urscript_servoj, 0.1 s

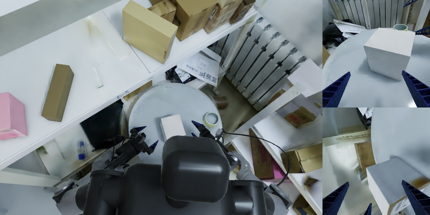R joints -7 -42 45 -86 -18 -11 21, 368 -121 156, 74 52 -42, -42 -13 -90, 103. L joints 4 40 -39 -90 -6 -13 69, 318 111 151, 67 -64 -38, -71 -70 -8, 102. Camera 6 57 1416, 35 1 -94, 6 -100 2
servoj([-0.1154, -0.7307, 0.7815, -1.4929, -0.3102, -0.1915, 0.3693]) # right
rq_move(2) # right
servoj([0.0641, 0.6995, -0.6894, -1.5628, -0.0967, -0.2281, 1.1973]) # left
rq_move(3) # left

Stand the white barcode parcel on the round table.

halt
